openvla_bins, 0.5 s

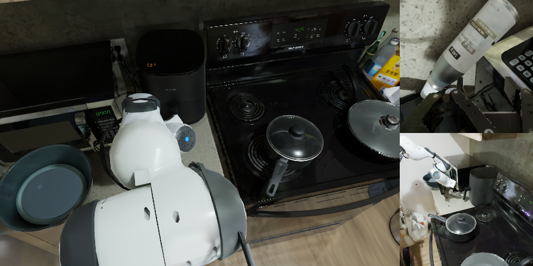R -217 13 954, -53 0 85, -84 -15 -52, 58. Camera 887, 0 -58 -82

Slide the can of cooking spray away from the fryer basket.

132 121 140 140 124 134 168
